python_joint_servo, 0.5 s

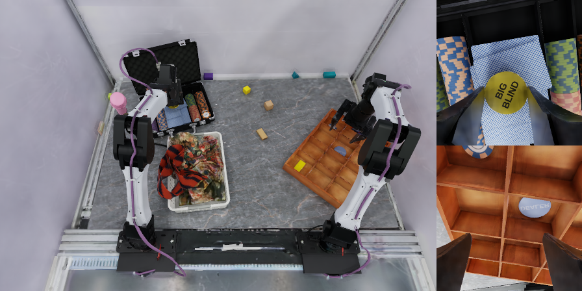R joints -19 121 104 -67 -5 18, 387 -411 91, 12 5 -99, -59 -80 -11, 81. L joints -7 128 104 -26 -11 -12, 557 260 78, 64 11 -76, 15 -99 -1, 48. Camera -155 38 960, 49 3 -87, 1 -100 -2
right.servo_j([-0.339, 2.119, 1.814, -1.167, -0.082, 0.315])
right.gripper.move(0.081)
left.servo_j([-0.128, 2.238, 1.806, -0.451, -0.193, -0.205])
left.gripper.move(0.048)

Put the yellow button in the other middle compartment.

right.servo_j([-0.168, 1.934, 1.614, -0.634, -0.462, 0.197])
left.servo_j([-0.214, 2.044, 1.634, -0.190, 0.038, -0.584])
left.gripper.move(0.037)
